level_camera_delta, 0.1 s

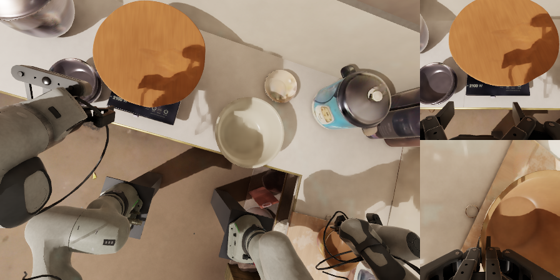R 698 844 -370, 4 97 -26, 19 -26 -95, 8. L -250 548 128, 13 89 44, 96 0 -27, 88. Camera 932, 12 99 6, 99 -12 0

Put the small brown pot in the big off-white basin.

R500487500500500500492
